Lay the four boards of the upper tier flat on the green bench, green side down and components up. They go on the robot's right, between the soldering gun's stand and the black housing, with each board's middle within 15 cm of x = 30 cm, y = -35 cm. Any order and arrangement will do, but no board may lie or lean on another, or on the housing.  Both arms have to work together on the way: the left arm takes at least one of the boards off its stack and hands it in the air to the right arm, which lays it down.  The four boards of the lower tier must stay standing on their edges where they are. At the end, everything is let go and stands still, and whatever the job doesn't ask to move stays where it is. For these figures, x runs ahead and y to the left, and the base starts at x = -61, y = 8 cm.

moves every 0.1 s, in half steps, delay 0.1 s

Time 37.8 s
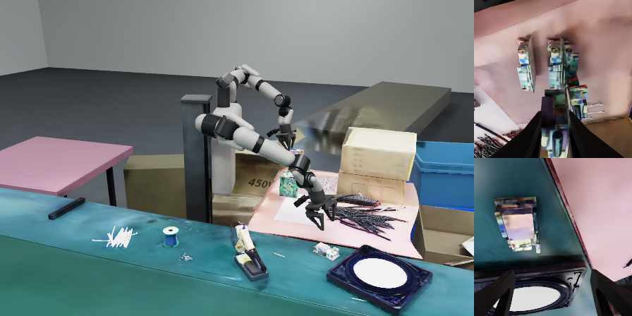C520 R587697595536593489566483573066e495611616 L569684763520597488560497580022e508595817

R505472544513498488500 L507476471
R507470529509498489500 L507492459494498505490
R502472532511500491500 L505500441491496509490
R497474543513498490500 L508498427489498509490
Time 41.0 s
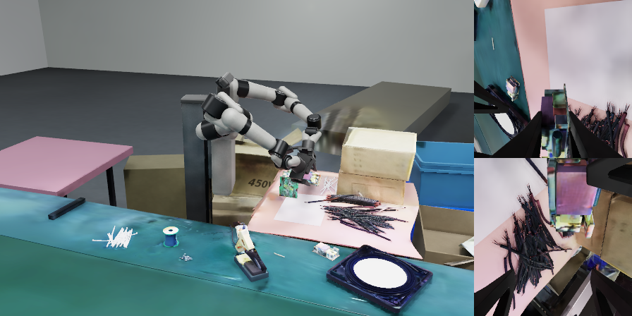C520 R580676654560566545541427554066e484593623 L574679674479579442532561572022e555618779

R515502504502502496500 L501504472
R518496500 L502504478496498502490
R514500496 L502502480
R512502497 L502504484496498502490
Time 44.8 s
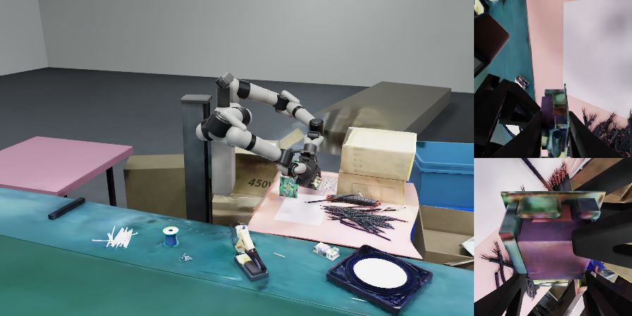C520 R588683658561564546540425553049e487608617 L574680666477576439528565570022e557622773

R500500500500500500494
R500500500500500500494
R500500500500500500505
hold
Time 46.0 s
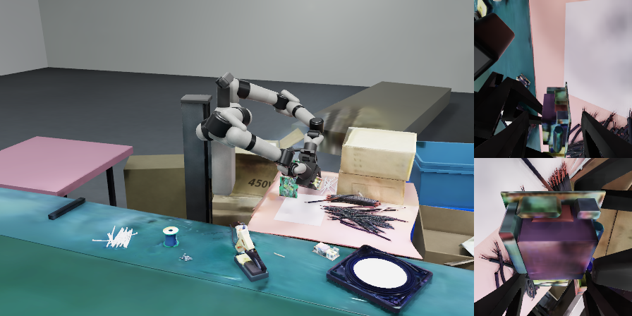C520 R588683658561564546539425553049e487607617 L575677668476575439527566570046e557620774

R480516444481504510500 L499488542514502498500
R474520432477504511500 L490498535514504498500
R472520433477504511500 L484506536516506498500
R470520433479504512500 L486512540518504498500
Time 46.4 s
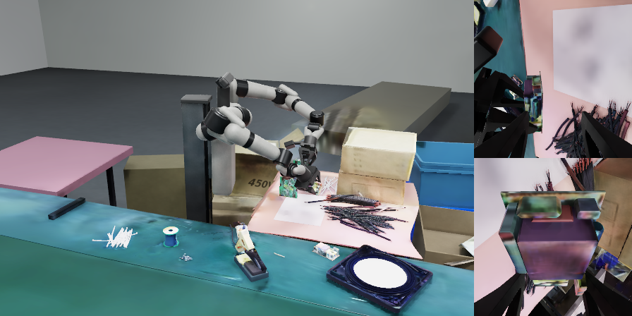C520 R585686649560571537544433559049e486604618 L575674675477580445528560575046e555614777

R470520433479504512500 L482514536518504500500
R470520433477504513500 L482512536518504500500
R468522433477504515500 L484512538518504500500
R469522435479504514500 L484510536518504498500
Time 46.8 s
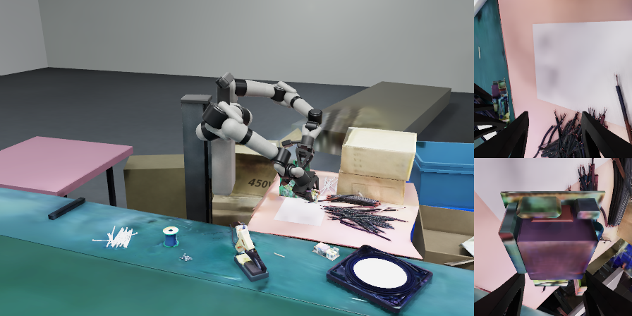C520 R581689636555580524550445567049e484600620 L572677682476586455530551581046e553611778

R469520435479502512500 L484510536518504498500
R466520433477502513500 L484510536518504498500
R469520435479504512500 L486512536516504500500
R471520435479504512500 L486510536518504500500
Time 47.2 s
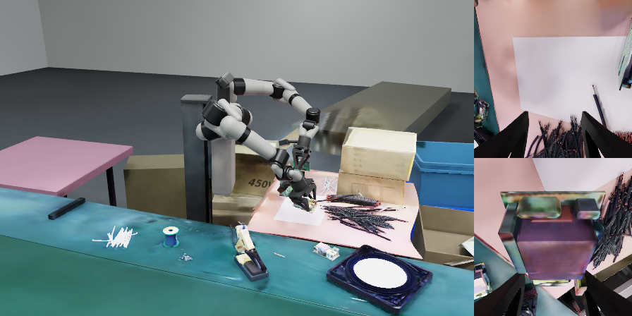C520 R576693623549586510556459572049e484598621 L569679688476591466533541585046e552607779

R468522431477504515500 L484512538518504500500
R471520435477504513500 L484510536516504498500
R473516435479504512500 L482510538518504498500
R472516431477504513500 L484510538518504500500
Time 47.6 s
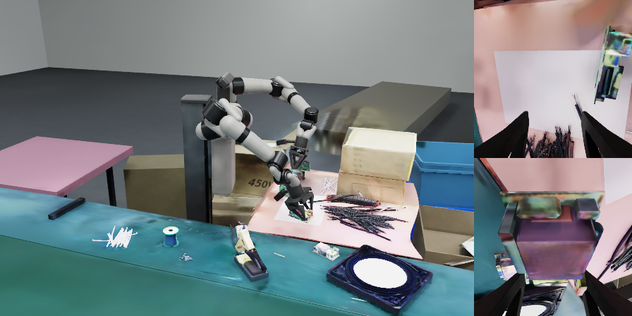C520 R571698612543590498560473575049e484598621 L567681693476594475534532588046e551605779

R472514431477504511500 L486508534516504498500
R473522439479504510500 L484512538518504498500
R475530434479506510500 L483512542522504500500
R480528446483504510500 L488510534518502500500
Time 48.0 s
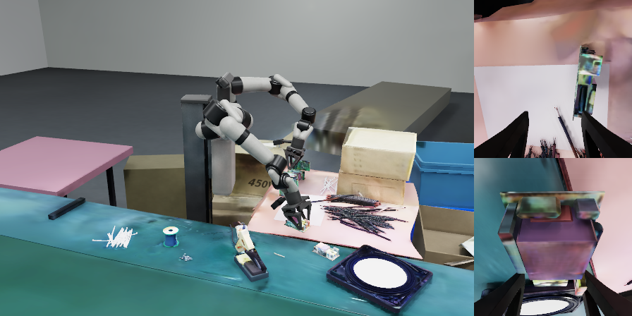C520 R565702598535592482564490576049e485599620 L563683701476596489537520591046e549602779

R491538471491502505500 L487508530514502498500
R496546486494500503500 L485510530514504498500
R493550491 L485510530514502500500
R497536492 L492506523512500499500
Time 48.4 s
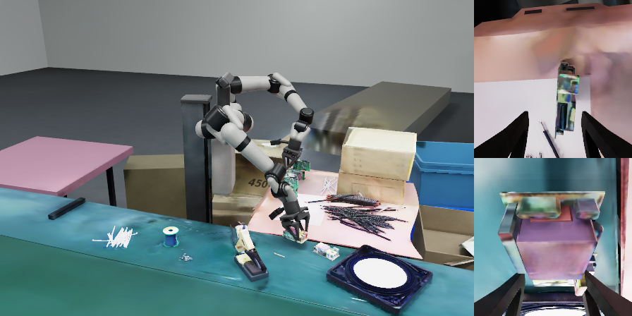C520 R563710592531592475566498575049e487603619 L560685706476597499540510591046e548600778

R503522494 L492512517510502499500
R504514498 L492516515508502499500
R502514500 L492518515506500499500
R502512498 L493516513
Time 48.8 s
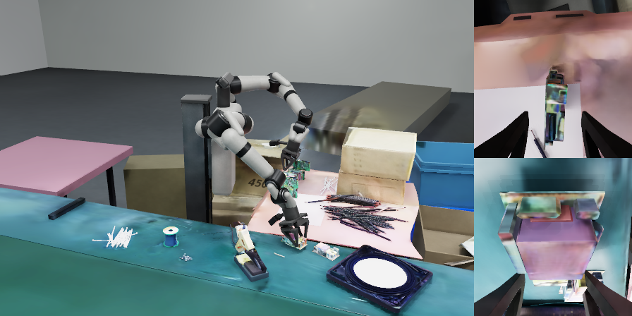C520 R563715591531592475566498575049e488607617 L559687709477597504540505592046e548599778

R502510496 L495514511504502500500
R502508496 L495514511
R502506496 L495516511504500500500
R504506498 L493516511506500499500
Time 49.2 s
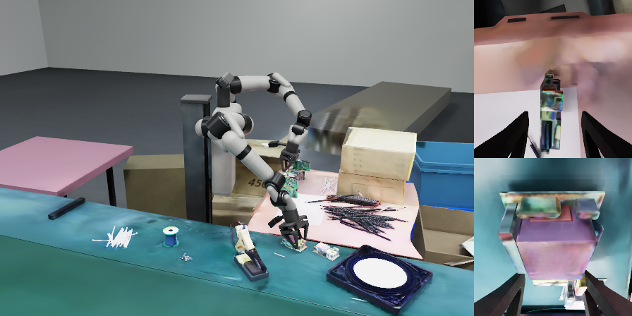C520 R562718591531592476566498575049e488609617 L558689711477597506540503591046e548599778

R504506498 L493514509
R502504496 L495508507
L497506506
L499504506
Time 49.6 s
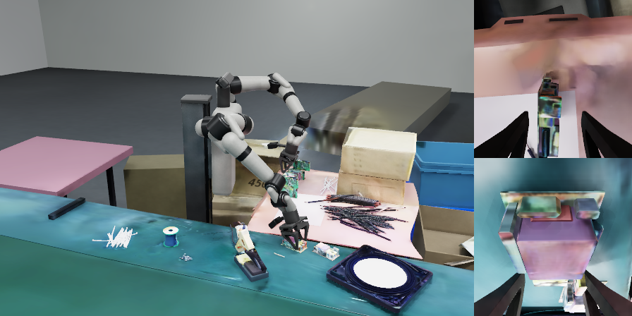C520 R563718591531592475566498575049e488610616 L558691711477597508540502592046e548600778

L499504506
L499504506
L499504506
L498504504
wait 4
R498500500498500500519 L499506494500504502500
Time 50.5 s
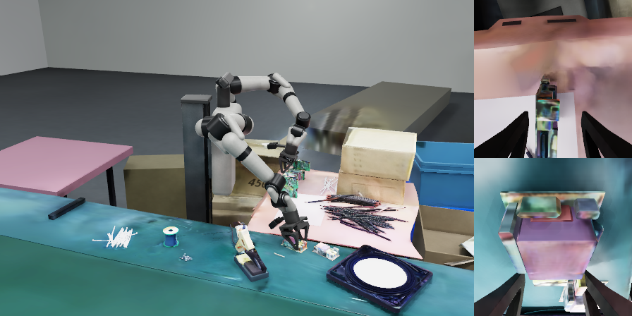C520 R563718591531592475566498576049e488610616 L557691712477597508540502591046e548600778

R498500500498500500519 L498512486502508502500
R500480504500500500513 L497520488502508502500
R500464502 L493522495
R500460500 L496520498
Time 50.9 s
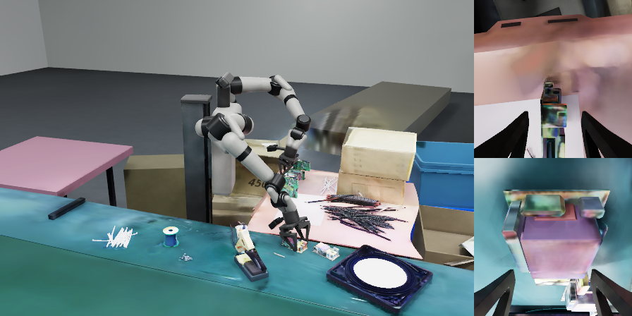C520 R563718590531591474566499575066e488609617 L557695710477597511544500590046e550602776

R500462500 L496518500
R498472504 L496514498
R499478506 L498510496
R498480504 L498508496
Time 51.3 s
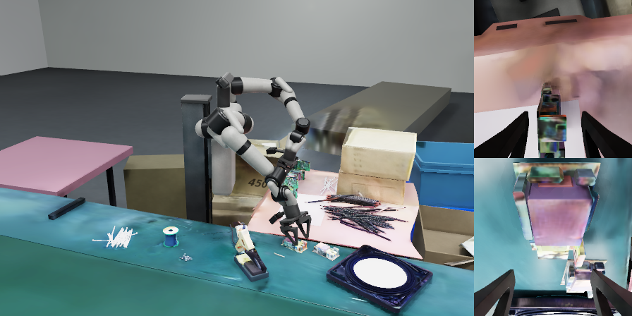C520 R563712590531591473566500575066e488605618 L556698711477597511545500590046e551604776

R498482504 L498508496
R496484504 L498508498
R497484506 L498508496
R497484506 L498508496
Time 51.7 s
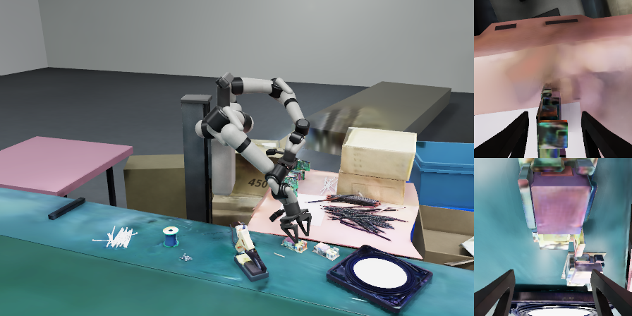C520 R563709589531591473566500575066e487604618 L556699711477597511545500590046e551605776

R499486506 L498504496
R498492504
R499494506 L502500496
R499496506 L502500496
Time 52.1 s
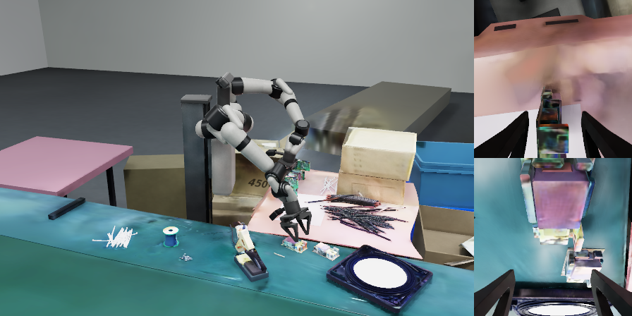C520 R563708589531591473566500575066e487602619 L555700711477597511545500590046e551606776

R499496506
R499494506
R498496504
hold
hold
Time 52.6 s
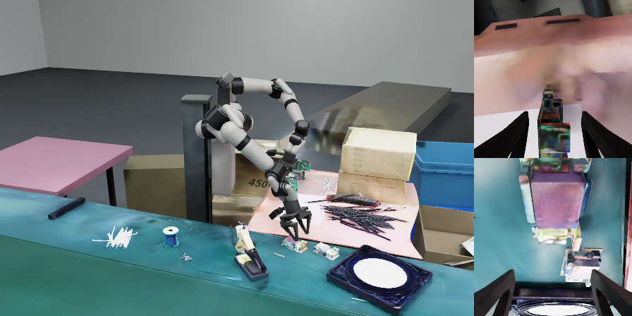C520 R563708590531591473566500575066e487602619 L555700711477597511544501590046e551606775

hold
L500500500498500500463
L500500500498500500463
L498498500500500500477
L498498500500500500488
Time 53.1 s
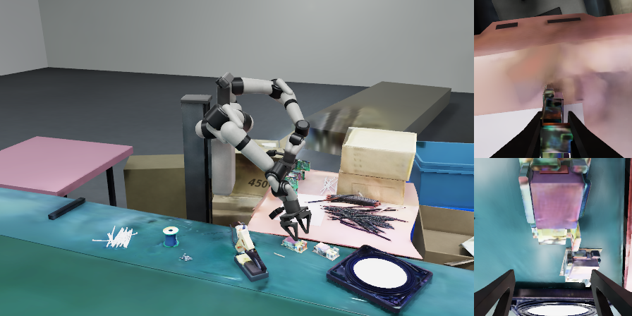C520 R563707590531591473566500575066e487602619 L555701711477597510544501590022e551606775

L500498502500500500488
L502498502500500500488
R502478522502490502500 L500486500
R507458542502482504500 L500474500
R513442547500478502500 L502466502
R509462523500486500500 L502476500
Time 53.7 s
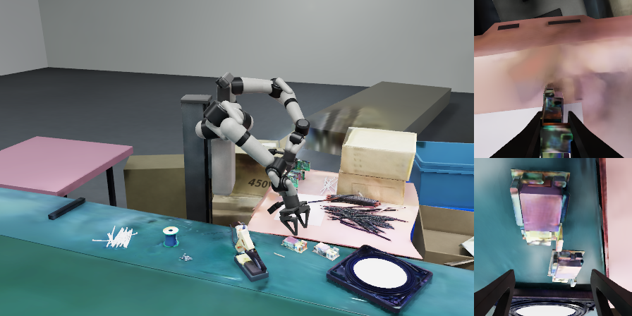C520 R563703597530593478560499580066e486599620 L555698711476597510544501590022e551604776

R511464531500482500500 L502456500
R511462549500474502500 L500434502500502498490
R519458560502470502500 L510428499501508490490
R518466552500474500500 L514442498502512484490
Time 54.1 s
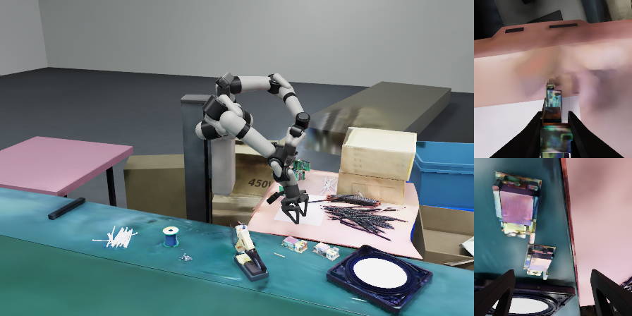C520 R564696606532594485548498588066e484594623 L556689711478597510545501589022e548599776

R512476553500474502500 L516468498502520478490
R512476557502472504500 L520484498501526474490
R516472555502474502500 L522494498503526472490
R516474555502474500500 L519494494503526472490
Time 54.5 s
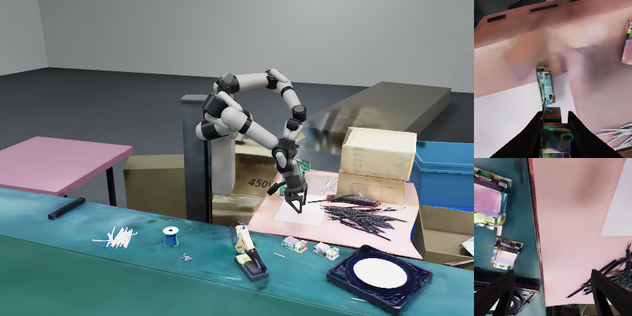C520 R566691617531595493531497595066e484593623 L559684711495599515556491582022e545594776

R515478561504472502500 L521492492501526472490
R517476559502472502500 L521492490501526470490
R517476561502472502500 L521494490501526470490
R515478561504472502500 L521494492501526472490
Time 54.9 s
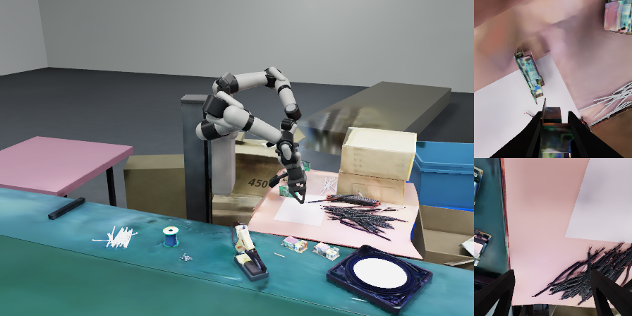C520 R568687629529596501513495599066e484593623 L563684711518597516567476570022e544592775

R515478561504474502500 L523494491501526472490
R515478561504474500500 L521494492503526472490
R517478561504474500500 L519494494503526470490
R515478561504474502500 L520496496503526470490
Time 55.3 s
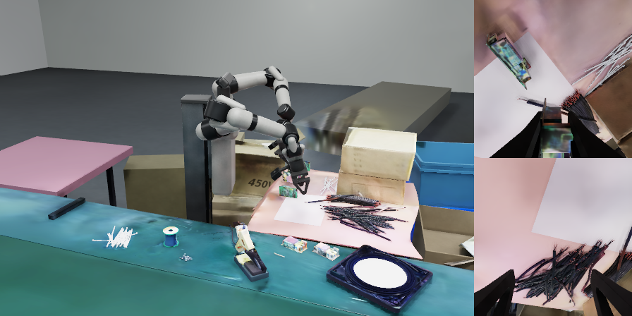C520 R570682641526596509494492600066e486598620 L568683709540591511573461556022e544591775

R515480561504474502500 L520496496503526472490
R511484563504474504500 L524494497503524472490
R511486563504474504500 L522494498503524470490e501510512
R517484564508474501500 L522496498503524470490e504512514
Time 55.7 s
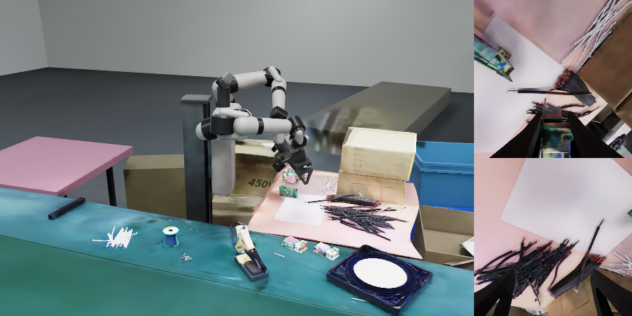C520 R571677653521597515475491596066e492610616 L572682707559581503573445540022e544592776

R519478564508474501500 L520500498501524472490
R523468566506474499500 L520500500503524472490
R523464564504474498500 L520496498503524472490
R521466564506474497500 L520496496501526472490
